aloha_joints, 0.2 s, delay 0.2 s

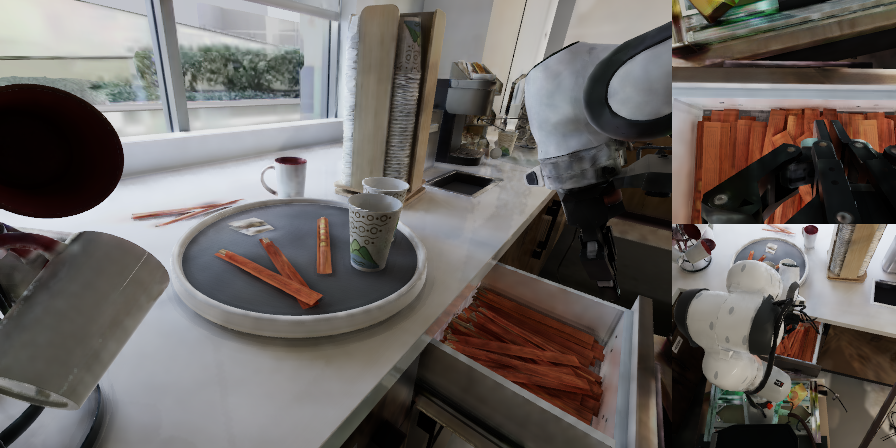R joints -26 -14 9 -156 -1 117 -3, 249 -86 244, -44 8 -89, 23 97 -3, 8. Camera 430 458 515, 41 -81 -41, -88 -46 4
[-0.447, -0.247, 0.160, -2.727, -0.012, 2.038, -0.059, 0.09]

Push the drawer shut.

[-0.460, -0.337, 0.127, -2.872, -0.012, 2.048, -0.126, 0.04]
